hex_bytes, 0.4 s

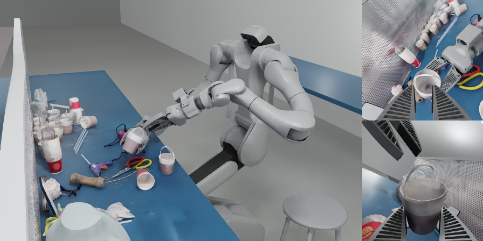R -216 664 1495, -12 -9 -99, -87 -48 15, 66. L -134 576 1491, -84 50 21, 51 60 62, 34. Base. Camera 818, 0 34 94, 100 0 0

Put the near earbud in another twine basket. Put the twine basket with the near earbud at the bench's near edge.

85C7658B082E7658BD79F7F37695F081B8459349D6800800800
